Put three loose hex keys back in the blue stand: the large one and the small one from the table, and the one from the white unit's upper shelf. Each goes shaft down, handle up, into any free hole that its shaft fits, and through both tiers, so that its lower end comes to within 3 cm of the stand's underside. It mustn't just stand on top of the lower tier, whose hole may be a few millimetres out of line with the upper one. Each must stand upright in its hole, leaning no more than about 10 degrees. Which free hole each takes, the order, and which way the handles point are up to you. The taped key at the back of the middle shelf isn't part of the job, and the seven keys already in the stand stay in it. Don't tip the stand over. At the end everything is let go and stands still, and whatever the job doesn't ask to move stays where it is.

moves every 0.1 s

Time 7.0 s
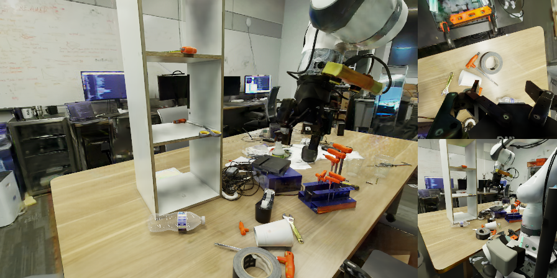C516 R549544370480596479410474464083e619454281

R497511502495506503460
R494522504490512505460
R490531507486518508460
R488536510484522509460
R488536511484524509460
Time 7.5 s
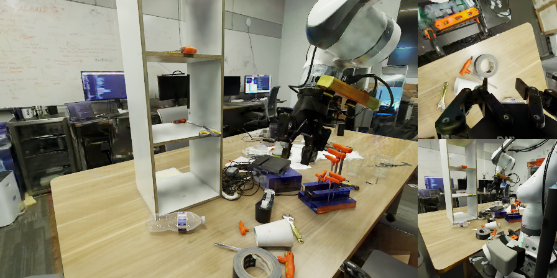C516 R547552371469591471409463482049e616452287

R489535511485524509467
R489533511486525509476
R490531510486525508485
R491530509487526508494
R492529509488526508500
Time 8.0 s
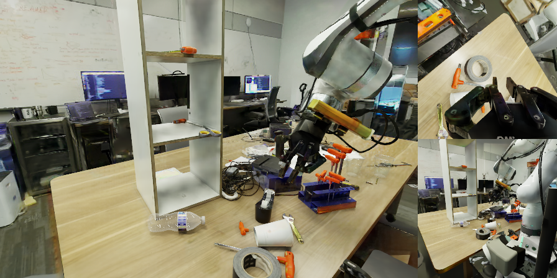C516 R544565374450581468413452515020e612450297

R494529508489527508500
R496528507489527508500
R497528506490527508500
R498528506491527508500
R499528505492526507500
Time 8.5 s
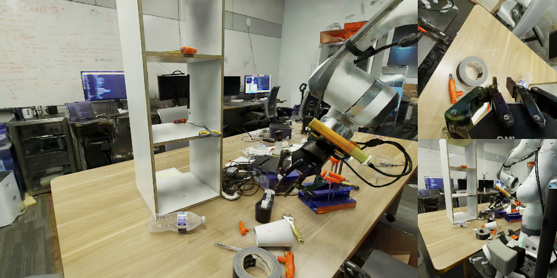C516 R543575376433570477430449549020e609450303

R500528504493526506500
R501527504493526505500
R501527503493526504500
R502527503493527503500
R503527503493527503500
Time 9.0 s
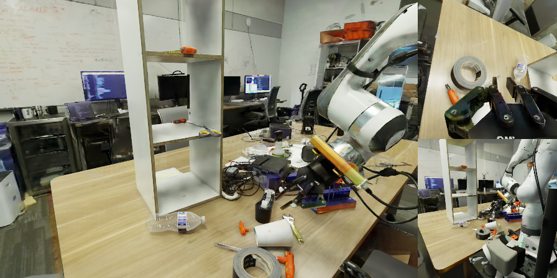C516 R543585377423564495455451575020e606450308

R504527502493527502500
R506527502493526501500
R506527502493526500500
R506527502492526499500
R506527502491526498500
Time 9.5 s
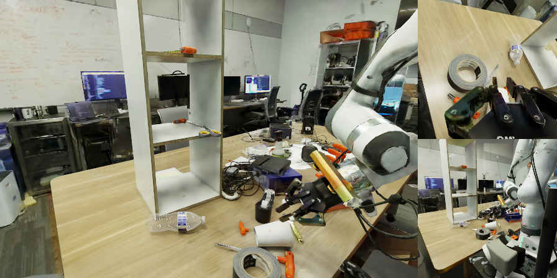C516 R545594377423562516485459590020e602450313

R506527501491525497500
R506527500490525496500
R506528500489525496500
R505526499489523496500
R505524499490520497500
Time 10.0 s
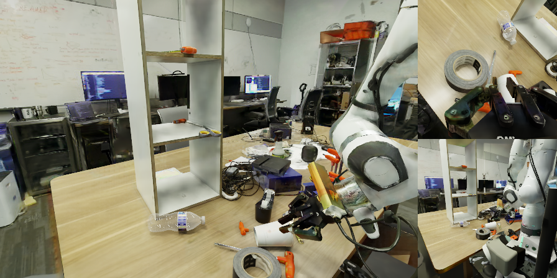C516 R547603377431566531514471595020e596451318

R504520500490517497500
R502514501493512497500
R501511502493510498500
R500510504493510498500
R500510504493511498500
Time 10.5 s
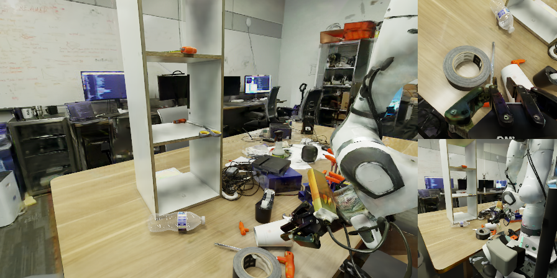C516 R548607376437569535527478594020e592452321

R499511504492511498500
R499512503492511498500
R498509503494508498500
R498506503496506498500
R498504503497504498500
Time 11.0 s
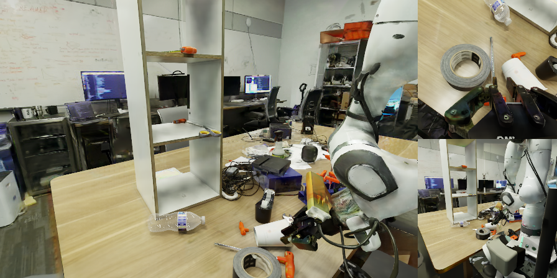C516 R549610376440572536535483592020e589453323

R498502503498503499500
R498501503498502499500
R497501503
R497501502
R498501501
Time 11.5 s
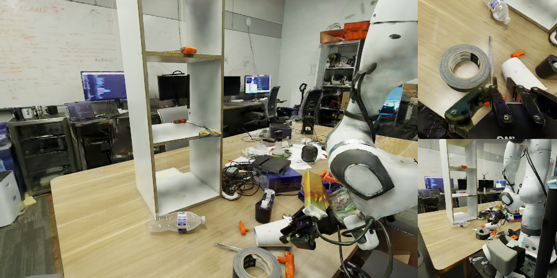C516 R548611377441573536536484592020e588453323

hold
hold
hold
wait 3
R499512503502502498500
R498522506502504497500
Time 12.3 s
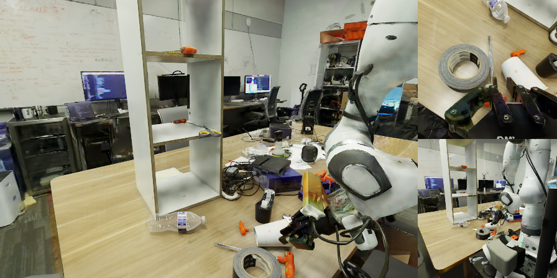C516 R548612377443573537539485591020e586454325

R497524505503503496500
R495528504502501497500
R495527504503499498500
R495525505503499499500
R496522505503499499500
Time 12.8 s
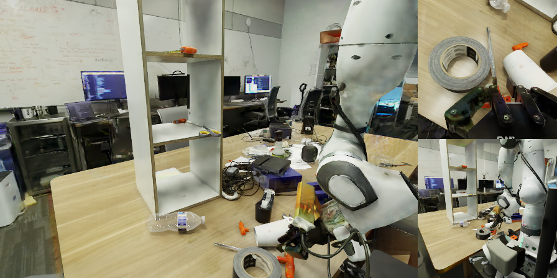C516 R547620378447575539542483589020e578458331

R497517505503499499500
R496514504503498500500
R496511504503498500500
R496510503503498501500
R496510503503498501500
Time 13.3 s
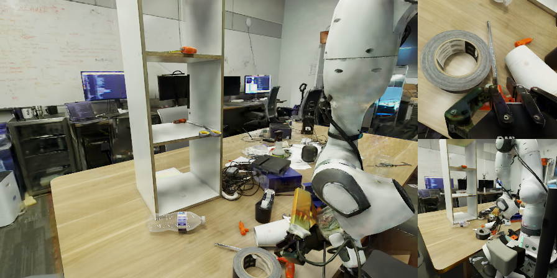C516 R547625379448576539542483589020e573462335

R496509502503498501500
R497507502503498501500
R497504502503498501500
R498501502503498501500
R498500502503498501500
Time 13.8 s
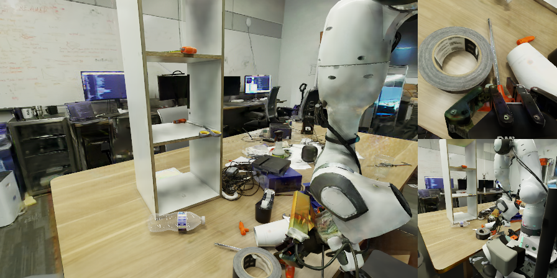C516 R547627379448576539542483589020e571464337

R498499502503498501500
R498499502503498501500
R499499501503499501500
hold
hold
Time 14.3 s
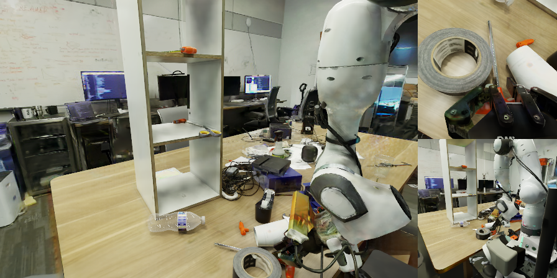C516 R546627380447575540541481589020e571464337

R502499499
R502499499
R502498499
R501498499
R501498500
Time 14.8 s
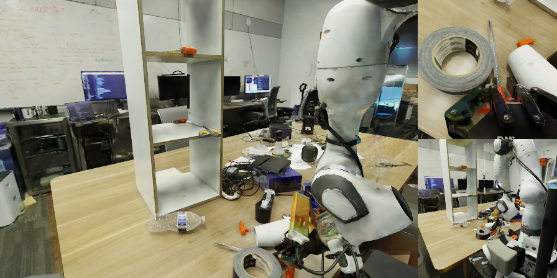C516 R546627379447575540541481589020e570464338

R501498501
R500498501
R500498501
R500498501
R500498501
R500498501
R500498501
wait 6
R496504499
R493507500
R493507500
R491510500
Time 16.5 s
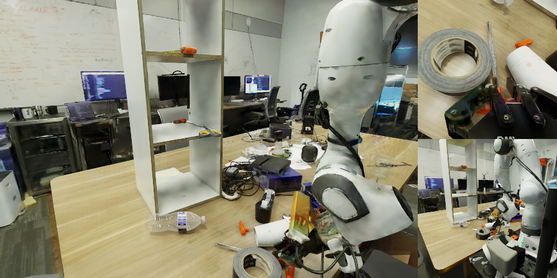C516 R546626380447574541541480589020e571464337

R490512501
R489514501
R489516502
R489517502
R491517501
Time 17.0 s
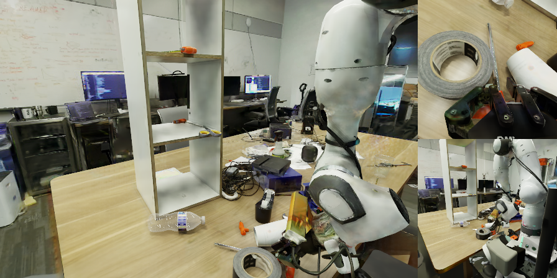C516 R544627380446574542542480589020e570465338

R493516500
R494516500
R494515500
R494514500
R494513500
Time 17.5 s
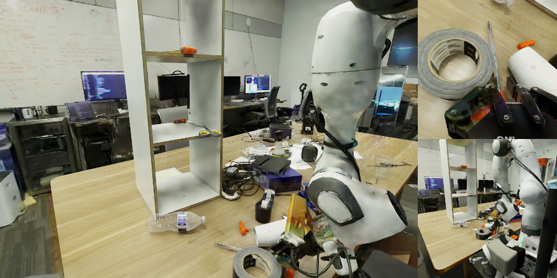C516 R544629380447574541542480589020e568466339

R494512500
R494512499
R494511499
R494511498
R495509497
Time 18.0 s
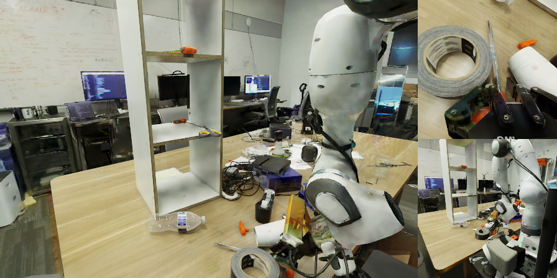C516 R543630381447574541542480589020e567467340

R496508497
R497506498
R498504499
hold
R500497502
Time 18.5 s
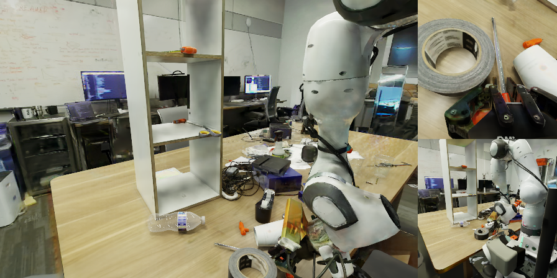C516 R542632380447575540540480589020e565469341

R500497501
R501497501
R501497501
R501497501
R501497501
R501497501
R501497501
R501497501
R501497501
R501497501
R501498500
hold
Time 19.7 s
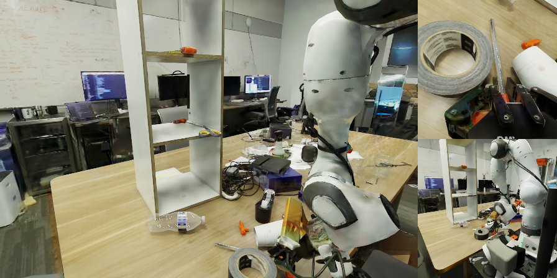C516 R542632381447574541541481589020e565469341

hold
R501500499
R501500498
R501500498500500499480
R502500498500500499480
R501500499500500499483
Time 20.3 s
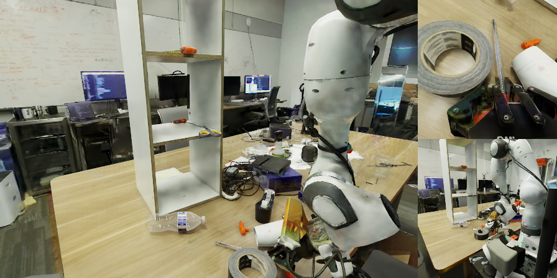C516 R542632381447574541541481589011e565469341

R501500499500500499489
R501500500500500500490
R501500500500500500490
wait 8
R501496500
R501492499
R503484499
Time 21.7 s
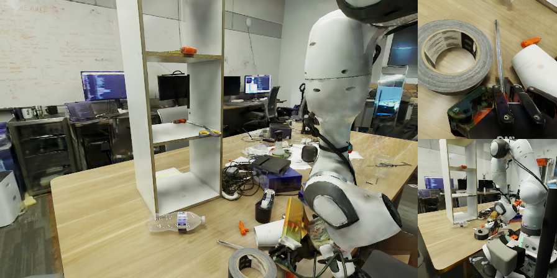C516 R543631380448575540541481589010e566468340

R503476499
R503465499
R503455499
R502444500
R500436501501498502490
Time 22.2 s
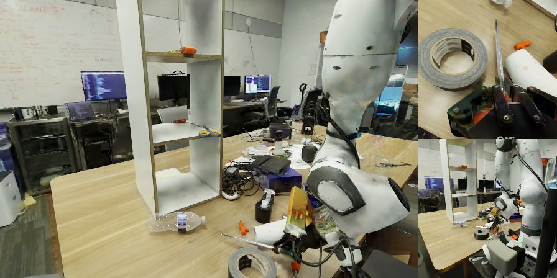C516 R546622380450577540541480589010e575460332

R499431503501498503490
R497428504501499504490
R497430505501499504490
R496433505501499504490
R496451504501499504490
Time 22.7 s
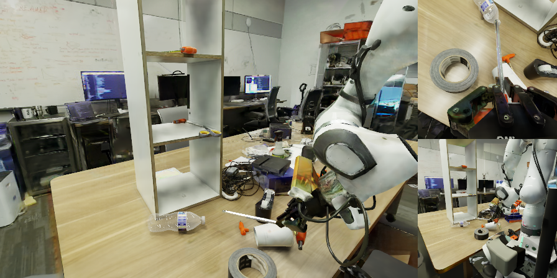C516 R547600382450577540541480589010e594451315

R494469501501499504490
R493484498500499503490
R494494497
R493498499
R493498500
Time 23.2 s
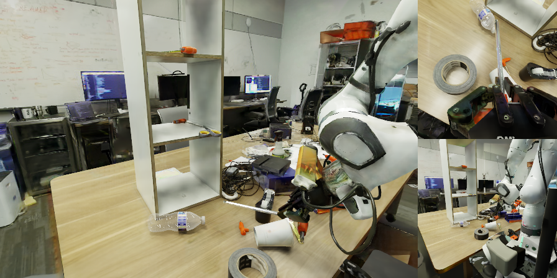C516 R547595382449575541542480589010e600450309

R492498500
R493498501
R495498502
R496498503
R498498503
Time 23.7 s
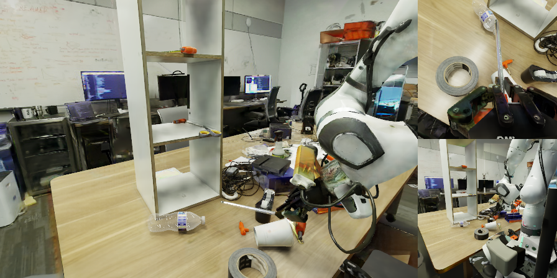C516 R545594381447575540541481589010e600450309

R499499503
hold
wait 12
R501501502e499500501
R501501506501499500490e499500503
R502500514501499501490e498501506
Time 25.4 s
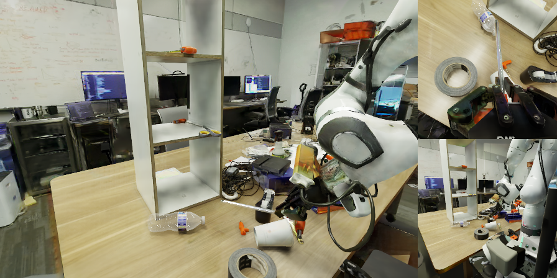C516 R546594383447575540541481589010e600450310

R502498523502499502490e496501510
R502497531502499503490e494502514
R504497538502499503490e492503517
R507498545502498502490e490503521
R512498551503498501490e487504523
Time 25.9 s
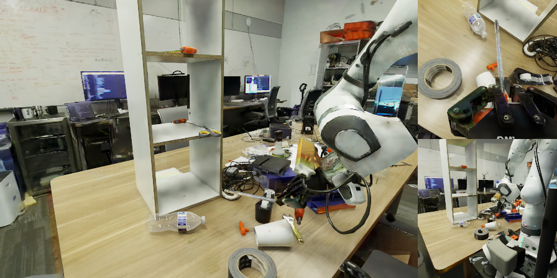C516 R550592395445572542540479589010e600450314

R518498557503497500490e485505524
R526498560504497499490e482506525
R534497563504496498490e481506524
R542495564503496496490e480507524
R551493564503496493490e479507523
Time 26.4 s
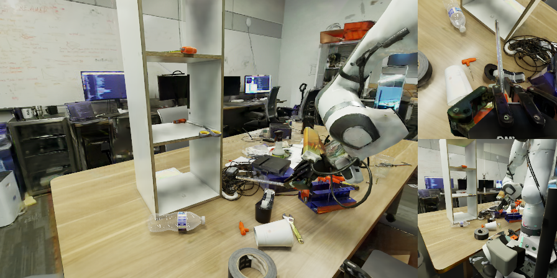C516 R565589417446572543535473590010e597452321

R560489562503496491490e477508520
R566484558502495489490e475508518
R571479553501494486490e473508515
R577473548500494483490e472508512
R581467542500495481490e471507510
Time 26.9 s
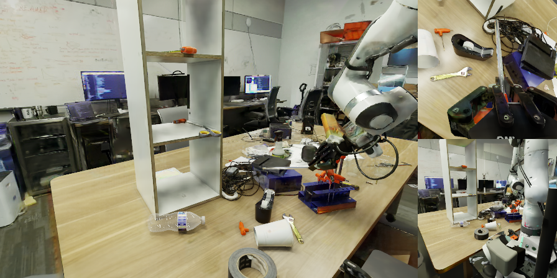C516 R595581436456579542525466591010e593453326

R584460535499496480490e470507507
R585453527498497478490e469507504
R584446520496498477490e469507502
R582440513496500477490e470506499
R577436506496501477490e471506497
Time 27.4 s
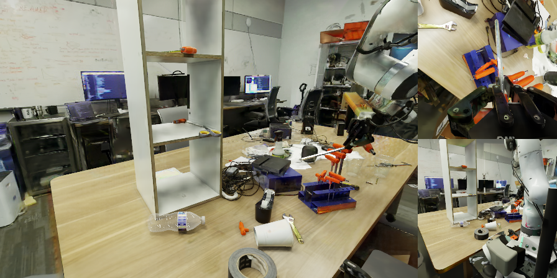C516 R631563443480590539514463592010e586455327

R571433499496502478490e472505495
R563433494495503479490e474505494
R554436490495504481490e477504494
R544441489496504484490e480504494
R534449488497503487490e483503494
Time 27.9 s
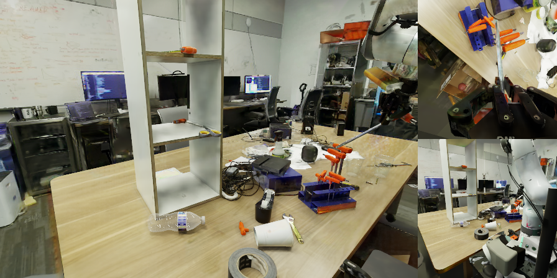C516 R656540440506594534509465593010e580456325

R524460489497502490490e486503495
R513473492497501494490e490502497
R503485495498500497490e494502498
R497493498
R494497499
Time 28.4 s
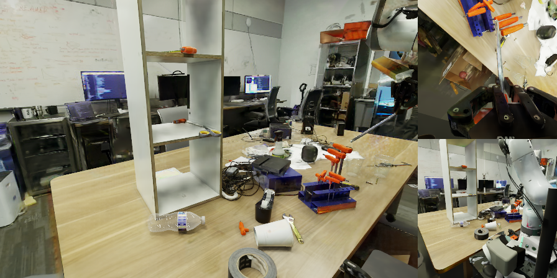C516 R663531437515593533509466593010e577456324

R493498499
R494499499
R494499499
R495499500
R496498500
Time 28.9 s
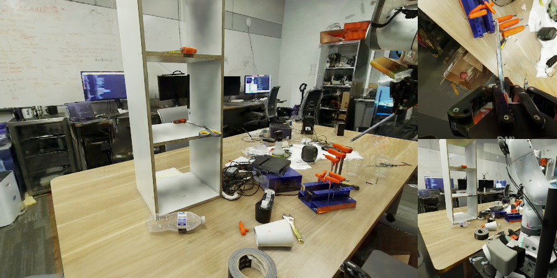C516 R661531437514594532509467594010e576456324

R498498501
hold
hold
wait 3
R497515500501501493490
R494529500502503486490
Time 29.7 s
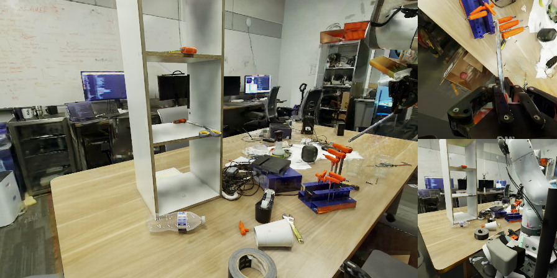C516 R660532438515594532508466594010e575457324

R494529500502503486490
R492538497502505481490
R494541496503506477490
R498533495504505480490
R499537493504506479490
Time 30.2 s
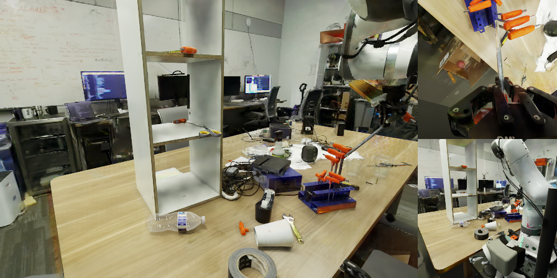C516 R655544439533589532503465594010e565462326

R501538492505506477490
R504531494505506481490
R504535492504506480490
R507533492505506480490
R508532493505506481490
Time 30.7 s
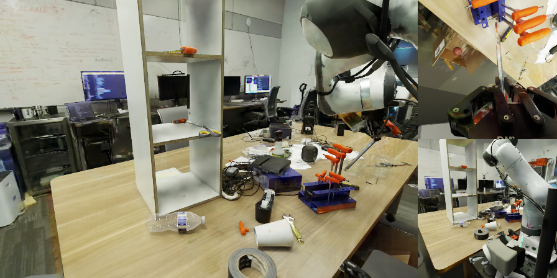C516 R650557439551580532499464593010e552472329

R511523493504505485490
R513518493504505487490
R514514494504504489490
R513514495505503491490
R512514495504503492490
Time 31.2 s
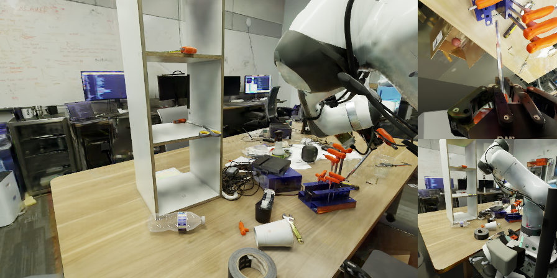C516 R649565439561574530497464593010e544482333

R512512494504503493490
R512510494504503494490
R512509494504502494490
R512509494504502494490
R512509494504502494490
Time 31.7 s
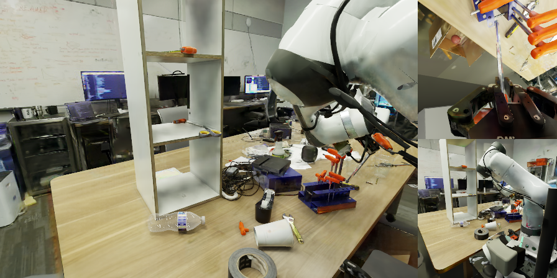C516 R648569439564571530497464593010e541486334

R513506494504502495490
R514503494504502495490
R514501494504501496490
R514500494504501497490
R514500494504501497490
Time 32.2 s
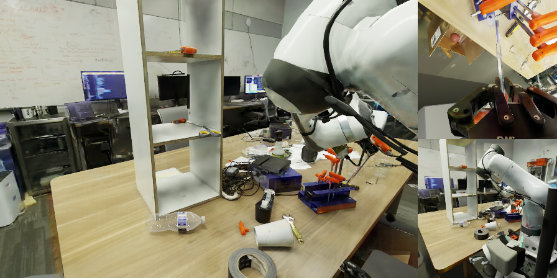C516 R648570439565569530497463593010e539489335

R514500494504501498490
R512500494502501498490
R508500496
R503499499
hold
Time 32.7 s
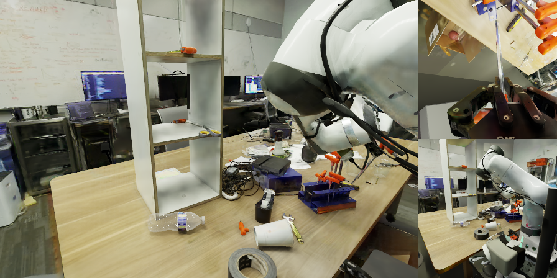C516 R652571437567567531498460592010e539490336

R498499501
R498500501
R498500501
R498500501
R498500501
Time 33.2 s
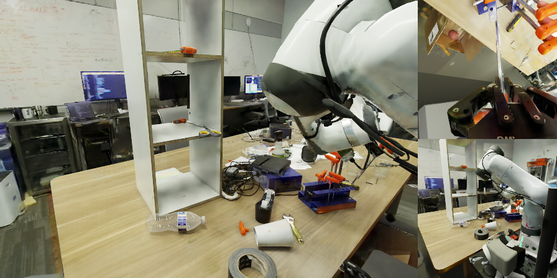C516 R652571437567567531497461592010e539490336

R498500501
R498500501
R498500501
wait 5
R499503499
R498506499
R498506499
R499507499
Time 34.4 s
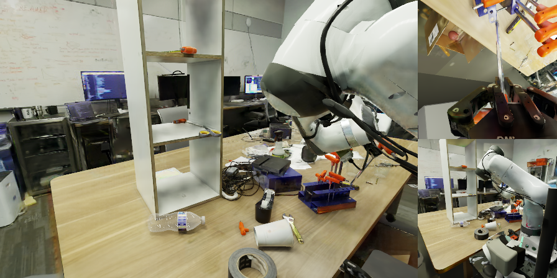C516 R651571437567567531496461592010e539490336

R500507499
R501507499
R502506500
R504505500
R505504500
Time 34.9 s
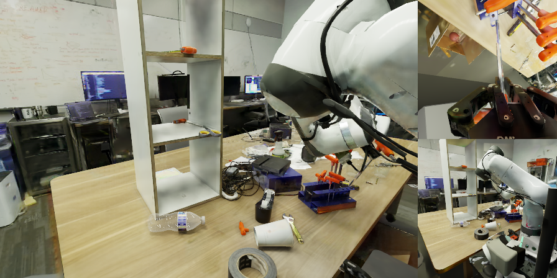C516 R649573437566568531497462592010e539490336

R505503500
R505502501
R504501501
R504501501
R504501501
R504501501
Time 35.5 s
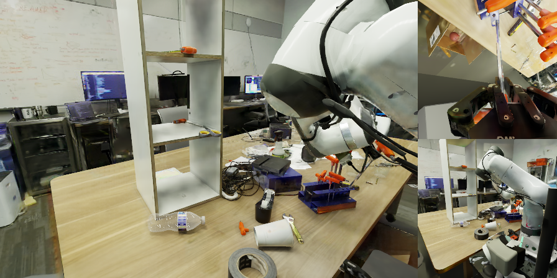C516 R650574437567568531497462592010e539490336

R503501501
hold
hold
hold
hold
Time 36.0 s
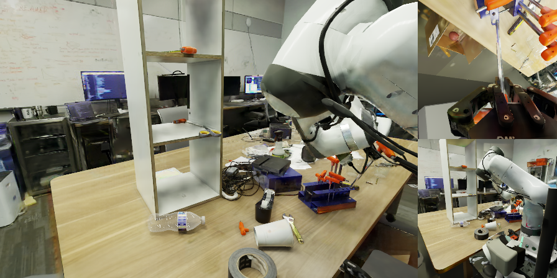C516 R651574437567568531497461592010e539491337

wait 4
R500501499
R500502499
R500502498
R501502498
R501501497
R501501496
R502502495
R502502495
R502502494
R502503493
R503503493
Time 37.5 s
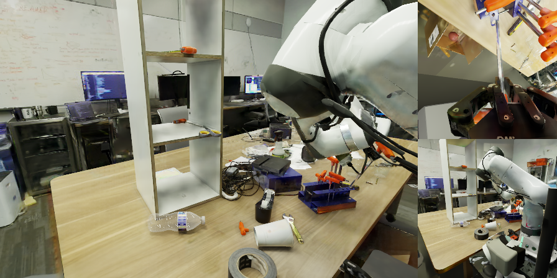C516 R651574437567567531497461592010e539491337

R502503493
R502504493
R502503494
R502503495
R502503495
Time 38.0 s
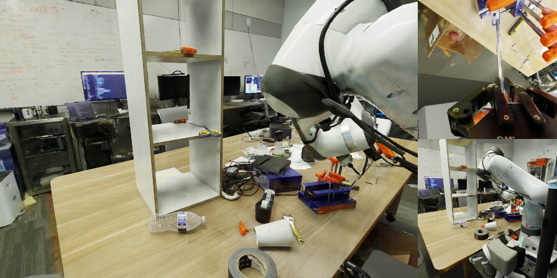C516 R651575437567567531497461592010e539491337

R502503495
R502503495
R501503495
R501502496
R500502497
R500501498
R500500498
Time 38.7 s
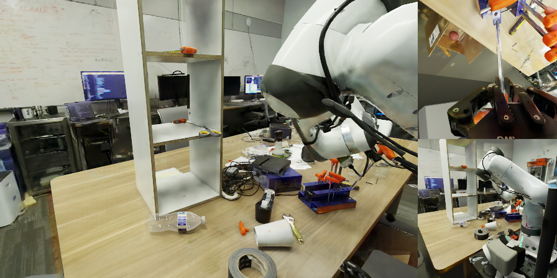C516 R651576436567567531497461592010e539491337

hold
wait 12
R499498506496496499490
R499497512492493498490
R498496518488491496490
R498497523486489496490
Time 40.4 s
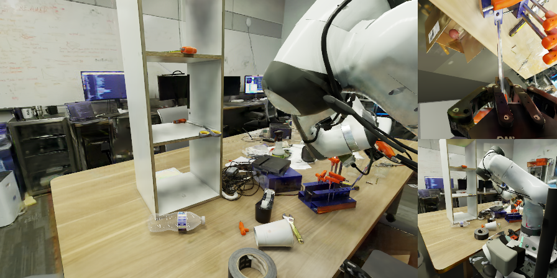C516 R651574437567567531490466594010e540490338

R497498527484489496490
R497500529483489495490
R496502530483488495490
R495503531483488495490
R497504524487492496490
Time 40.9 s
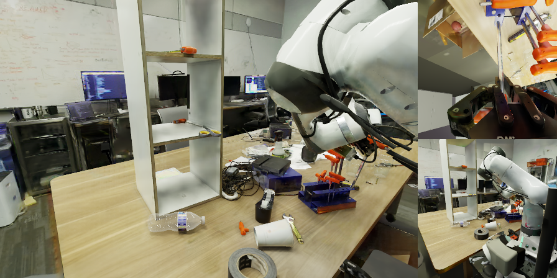C516 R650573446566569529474485595010e543490341

R496506523488493496490
R496507522488493496490
R495508522488493496490
R496507518491495497490
R497507516492496497490
